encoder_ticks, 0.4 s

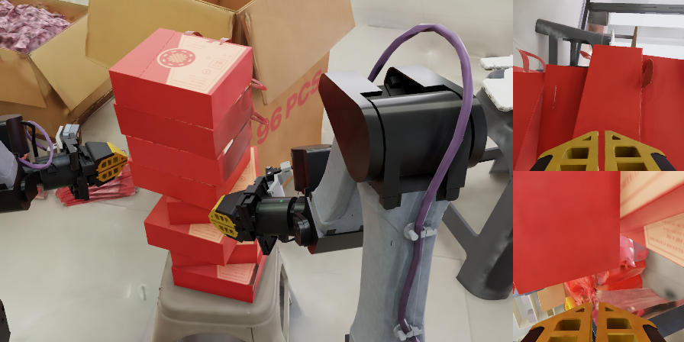R joints 19 107 28 44 -54 64, 281 4 54, 20 92 -34, -15 -32 -94, 0. L joints 18 120 34 59 68 -68, 381 195 61, 61 -78 -16, 14 -9 98, 0. Camera -218 -122 618, 73 9 -68, 13 -99 1
2260,3267,2364,2544,1436,2779,0,2255,3413,2438,2717,2823,1274,0

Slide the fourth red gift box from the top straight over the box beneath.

2251,3266,2365,2566,1439,2761,0,2243,3406,2418,2747,2831,1284,0
